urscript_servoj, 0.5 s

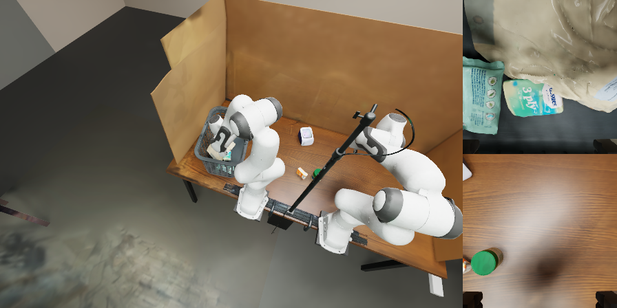R joints 0 -38 1 -158 -1 120 45, 331 -250 343, 0 -3 -100, 2 -100 3, 78. L joints 33 -1 21 -160 -21 148 16, 214 519 144, 7 -24 -97, 98 20 2, 78. Camera -515 193 1300, 50 20 -84, 37 -93 0
servoj([0.0023, -0.6611, 0.0118, -2.7655, -0.0199, 2.1016, 0.7848]) # right
rq_move(1) # right
servoj([0.5679, -0.0150, 0.3750, -2.7863, -0.3624, 2.5893, 0.2809]) # left
rq_move(0) # left

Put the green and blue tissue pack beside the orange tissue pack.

servoj([0.5487, 0.0933, 0.3619, -2.7606, -0.4679, 2.6403, 0.3601]) # left
